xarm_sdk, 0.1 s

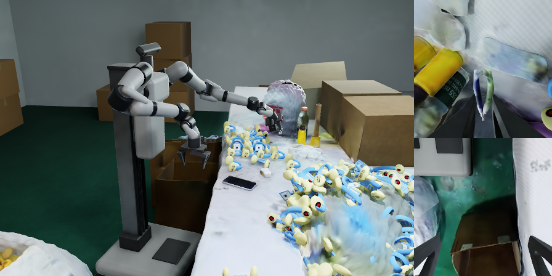R 293 -169 135, -3 2 -100, 100 2 -3, 89. L 552 538 103, 40 40 -82, -90 -1 -44, 16. Camera 881 -1586 820, -33 88 -34, 94 35 0
right.set_servo_cartesian([292.5, -169.0, 134.8, -178.4, -1.1, 91.1])
right.set_gripper_position(843)
left.set_servo_cartesian([552.4, 538.3, 103.1, -152.0, 21.0, -78.4])
left.set_gripper_position(154)

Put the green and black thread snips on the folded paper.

left.set_servo_cartesian([550.6, 544.7, 85.8, -152.0, 20.5, -76.8])
left.set_gripper_position(99)
